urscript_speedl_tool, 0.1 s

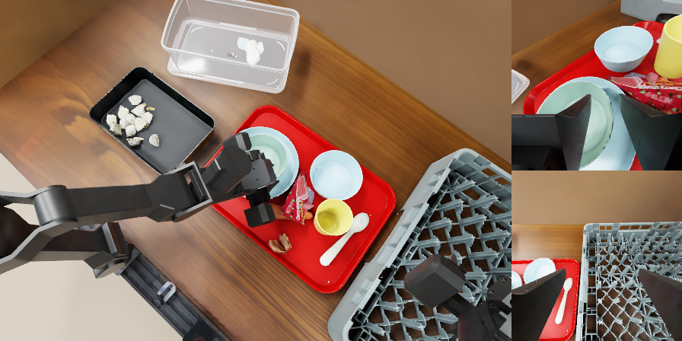R 311 468 -9, 48 64 60, 77 1 -63, 86. L 42 677 211, 71 61 36, 31 19 -93, 32. Camera 762, 1 95 31, 100 -1 0

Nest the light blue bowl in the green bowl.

speedl(in_tool([0.000, 0.000, 0.000, 0.00, 0.00, 0.00]), a=5) # right
rq_move(0) # right
speedl(in_tool([0.127, -0.041, 0.111, -0.39, -0.66, -0.87]), a=5) # left
rq_move(166) # left
